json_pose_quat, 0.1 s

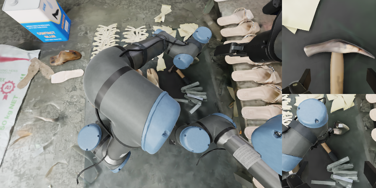R 325 -308 410, 46 -2 -89, -4 -100 0, 88. L 453 -258 50, 0 1 -100, 60 -80 -1, 88. Camera 88 -3 751, 23 2 -97, 2 -100 -2
{"right": {"position": [0.325, -0.308, 0.410], "rotation": [0.006, 0.971, -0.017, 0.238], "gripper": 0.088}, "left": {"position": [0.453, -0.258, 0.050], "rotation": [0.005, -0.949, -0.315, -0.001], "gripper": 0.088}}

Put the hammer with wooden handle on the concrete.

{"left": {"position": [0.454, -0.260, 0.043], "rotation": [0.004, -0.949, -0.315, 0.000], "gripper": 0.087}}
